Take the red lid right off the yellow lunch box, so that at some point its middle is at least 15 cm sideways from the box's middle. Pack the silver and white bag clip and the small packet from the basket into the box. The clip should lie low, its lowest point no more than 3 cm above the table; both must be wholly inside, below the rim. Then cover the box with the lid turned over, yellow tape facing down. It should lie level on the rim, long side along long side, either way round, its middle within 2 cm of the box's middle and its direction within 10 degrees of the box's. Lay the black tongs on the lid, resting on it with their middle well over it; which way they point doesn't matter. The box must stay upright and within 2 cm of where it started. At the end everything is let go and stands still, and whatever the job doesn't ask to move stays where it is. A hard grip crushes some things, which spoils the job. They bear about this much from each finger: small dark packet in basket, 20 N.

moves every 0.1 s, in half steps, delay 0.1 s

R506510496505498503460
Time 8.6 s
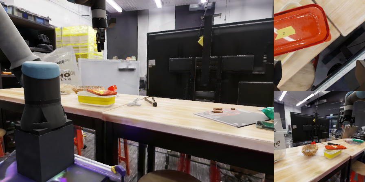C507 R451478473503600501536500407085

R510520494512496506460
R526548484529492517460
R540574475545490526490
R556604466563484535466
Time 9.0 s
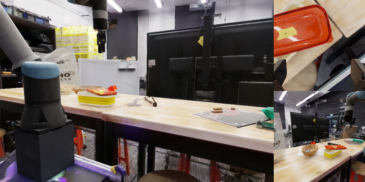C507 R452480472500600506538506408067

R570626460577482542481
R580642453589480546495
R586650450596480549495
R584644451593482548500
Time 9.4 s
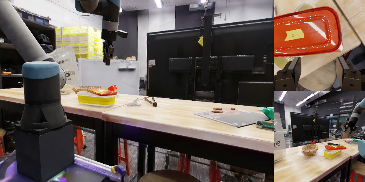C507 R460494468481592533541538417041

R578634453589484546500
R562606462574488536500
R545582469558490527500
R528554481537494519500
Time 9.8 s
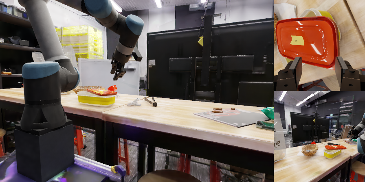C507 R470510462461570560536571440040

R514534489523498512500
R505520496512498506500
R501510498507500504500
R498506499
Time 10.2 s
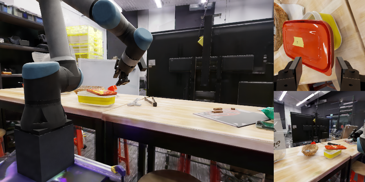C507 R473515460457560567533580450040

R497504501
R496502500
R497502501
hold
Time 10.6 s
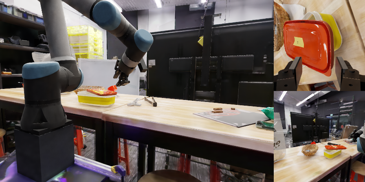C507 R473515460456559568533581451040

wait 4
R497506501504498505500
R495514504510498507500
R490534511525496517500
R485550517540494527500
R478572525556492540500
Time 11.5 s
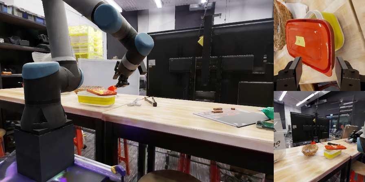C507 R472517461454554570530584455040

R473588531569490549500
R468588535569492549500
R466582539565492545500
R465564543550496535500
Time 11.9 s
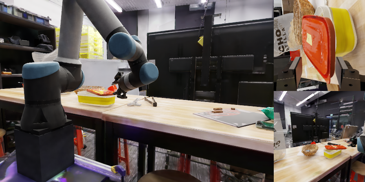C507 R469527464443526578514597479040

R463546546536496525500
R463530546523498516500
R466518545513498509500
R472510537508498506500
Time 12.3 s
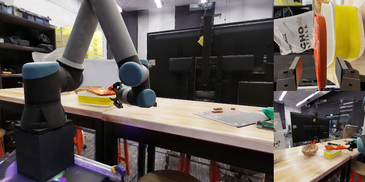C507 R465533469440505580502600496040

R477506531
R485504521
R491502513
R494500508
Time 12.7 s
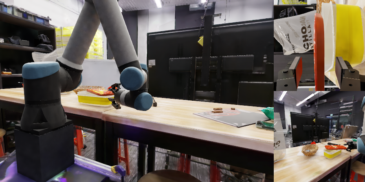C507 R462534473440502580500600498040

R495500504
hold
hold
hold
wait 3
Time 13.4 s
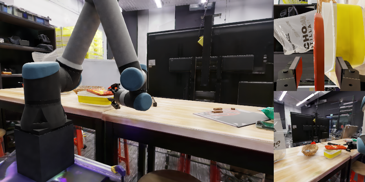C507 R461534474439501579500600499040

R501500498500500500460
R501500498500500500460
R501500498500500500460
hold
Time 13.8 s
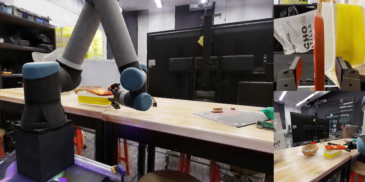C507 R461534474439501579500600499035

R501500498500502500470
R501500498501502498486
R502500501501502498488
R502500501501500498488
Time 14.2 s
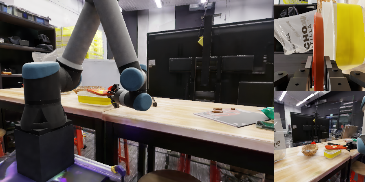C507 R461534474439501580500600499012

R502500501500500500488
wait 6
R500494500
R501488498
R505470489506500492490
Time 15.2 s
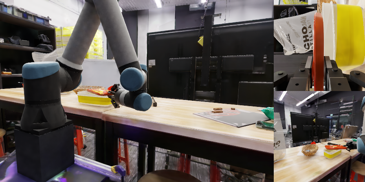C507 R461534474440501580500600499012

R513454480513502484490
R528436458533504458490
R543422439548504437490
R558418417567506409490
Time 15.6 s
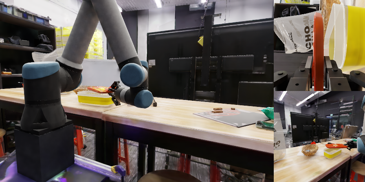C507 R463529472440500580507600505012

R569418401581506386490
R575428388590508373490
R579438381595508364490
R580452379595508358490
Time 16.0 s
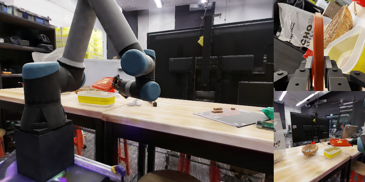C507 R470520461442500582547582533012

R581464377596508356490
R583478378596510352490
R583490378598508348490
R580508379596508347490
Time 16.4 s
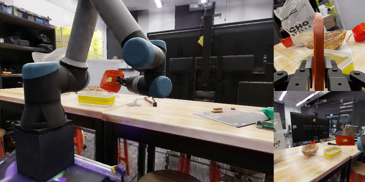C507 R480515447445500584581525553012

R579522381596508345490
R574544387597508343490
R570564394596508340490
R562590406596506340490
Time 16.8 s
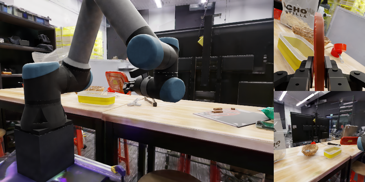C507 R489517434448500585577457547012

R555614416594506339490
R545634429584504354490
R537650440576504370490
R527650456557504401490
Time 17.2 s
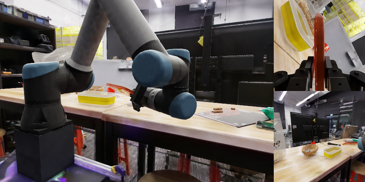C507 R496528425450500587536409521012

R517644471539502432490
R509618482523502460490
R504596488511502479490
R501568494505500489490
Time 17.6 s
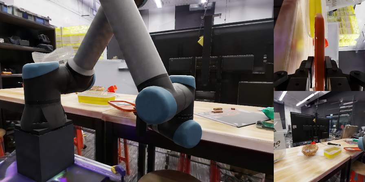C507 R499545421451500587503400502012

R500546496
R499528497
R499516497
R499508497
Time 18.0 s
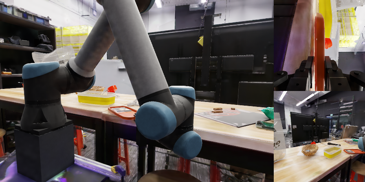C507 R499551421451500587500400500012

R499504497
hold
hold
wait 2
R500500500500502500540
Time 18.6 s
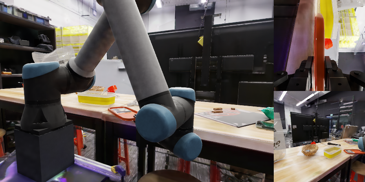C507 R499552420451500587500400500012

R500500500500502500540
R500500500500500500540
R499500502500500500540
R499500502500500500536
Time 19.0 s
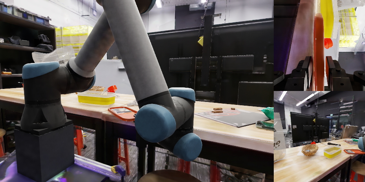C507 R499552420451500587500400500018

R499500502500500500520
R499500502500500500505
hold
hold
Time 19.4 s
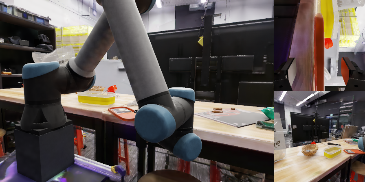C507 R499552420451500587500400500054

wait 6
R503498495
R505498489
R516496472
R524494458496500498500
R530474446486500493500
R533454440473500486500
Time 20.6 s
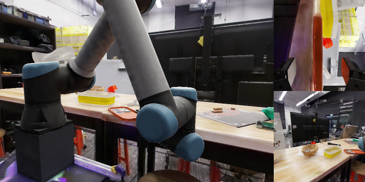C507 R500552418451500587500400500054

R526420455454502476500
R520392470436504467500
R510386512423510467500
R499388549414518470500
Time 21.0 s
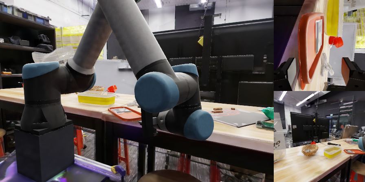C507 R503544413452519586491402517054

R490412598413528478500
R482436637414538483500
R476456670416546488500
R472468690418550489500
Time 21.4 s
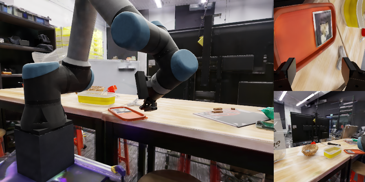C507 R503533422464553576485416552054

R468474702417554491500
R467476708417556491500
R466476710418556489500
R465474716418558489500
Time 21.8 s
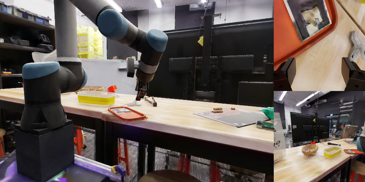C507 R500530445479578559496439580054

R464474722415560490500
R463472730413562489500
R464472724416562488500
R466472719419560487500
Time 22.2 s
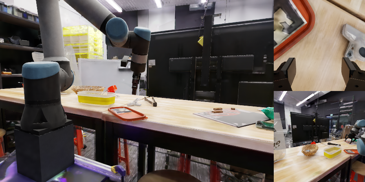C507 R496528466489593534512467594054

R472474686430550487500
R478478653446540488500
R485486604463526490500
R490492563479516494500
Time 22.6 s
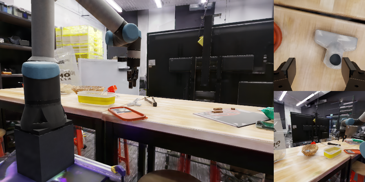C507 R492525488497600507531494595054

R496496534488508496500
R499498515495504497500
R501500507
hold
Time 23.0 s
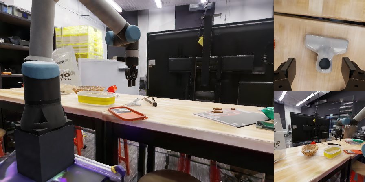C507 R491524494500600501535500594054

hold
hold
hold
hold
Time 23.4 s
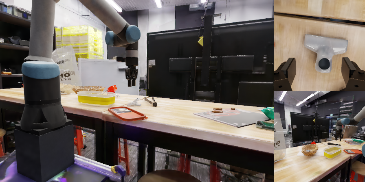C507 R491524494500600500536500593054

hold
R505506498500502500500
R510514498500506500500
R524536497500512500500
R537556494500518500500
R544578493500522500500
R549596492499524502500
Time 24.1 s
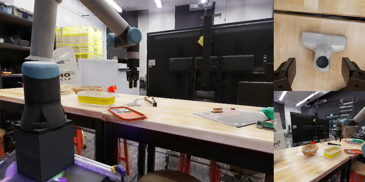C507 R494528494500600500539500592054

R540606491499520502500
R531612491499516502500
R520604492499512502500
R510594494500508500500
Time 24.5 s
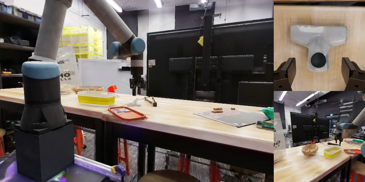C507 R499539494500600500547500588054

R505574496
R500556496
R498538495
R498524495
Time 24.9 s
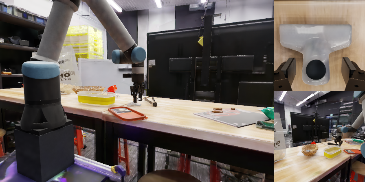C507 R501548494501600500549499587054

R498514495
R498508495
R498506495
R498504495
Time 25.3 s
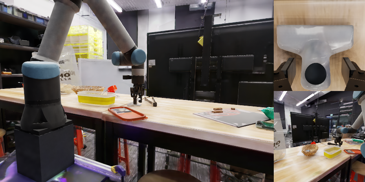C507 R501550494501600500549499587054

R498504495
R497502496
hold
hold
hold
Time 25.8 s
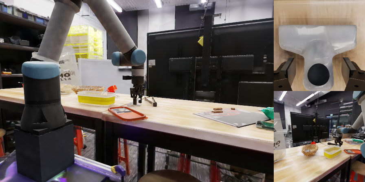C507 R500551493500600500549500587054

hold
hold
R500498500500500500460
R500498500500500500460
R500498500500500500460
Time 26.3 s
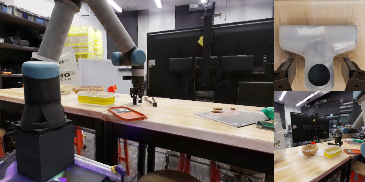C507 R500551493500600500549500587054

hold
R502498501500500500460
R502498501500500500469
R502498501500500500469
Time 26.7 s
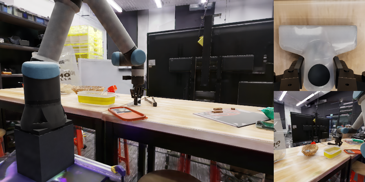C507 R500551493500600500549500587031

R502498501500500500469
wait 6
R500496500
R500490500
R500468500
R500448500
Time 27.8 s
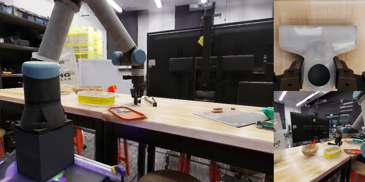C507 R500550493500600500549500587031

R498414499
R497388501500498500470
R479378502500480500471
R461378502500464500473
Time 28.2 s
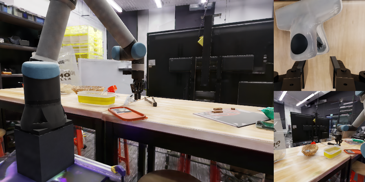C507 R500541493500600500549500587024

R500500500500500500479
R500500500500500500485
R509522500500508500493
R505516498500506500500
